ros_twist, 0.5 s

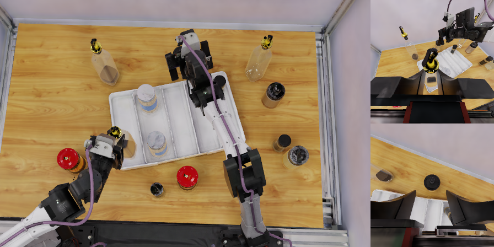R 568 -74 163, 80 32 -51, 38 -93 0, 86. L 272 104 320, 94 -27 -18, -28 -96 0, 30. Camera 17 -92 1465, 25 1 -97, 3 -100 0

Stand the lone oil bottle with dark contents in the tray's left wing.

right_twist: {linear: {x: 0.045, y: 0.013, z: -0.069}, angular: {x: 0.02, y: -0.02, z: 0.00}}
right_gripper: {position: 0.087}
left_twist: {linear: {x: 0.010, y: -0.002, z: -0.089}, angular: {x: -0.01, y: 0.00, z: 0.03}}
left_gripper: {position: 0.016}
